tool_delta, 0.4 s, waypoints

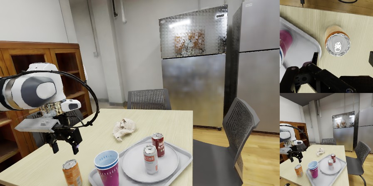R -328 334 487, 0 100 0, -98 0 21, 86. Camera 490, -3 25 97, 99 11 0

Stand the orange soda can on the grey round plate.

R503497567500500500501
